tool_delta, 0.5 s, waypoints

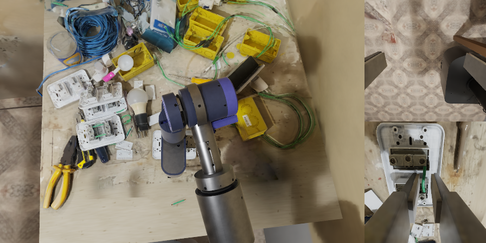R -13 705 126, -1 100 0, 1 0 -100, 13. L -642 596 23, -2 100 -1, 100 2 0, 90. Camera 748, 1 96 27, 100 -1 0

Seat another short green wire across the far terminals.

R506541473499500489510 L500500500500500500499
